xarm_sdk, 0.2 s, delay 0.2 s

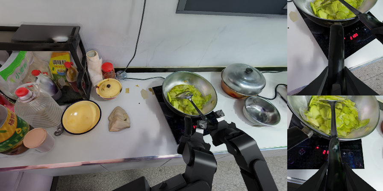R 512 -278 181, 69 -1 -73, 25 -93 25, 29. L 459 -153 188, 61 -23 -76, -34 -94 0, 27. Camera 312 88 736, 56 -11 -82, -8 -99 8
right.set_servo_cartesian([512.0, -278.1, 180.9, 160.9, -39.6, 27.6])
right.set_gripper_position(250)
left.set_servo_cartesian([459.3, -153.0, 188.5, 179.8, -40.5, -20.0])
left.set_gripper_position(231)

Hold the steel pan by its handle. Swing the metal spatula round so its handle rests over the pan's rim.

right.set_servo_cartesian([512.8, -279.7, 187.3, 160.1, -40.5, 28.3])
right.set_gripper_position(71)
left.set_servo_cartesian([459.5, -152.8, 188.8, 179.8, -40.5, -20.0])
left.set_gripper_position(60)
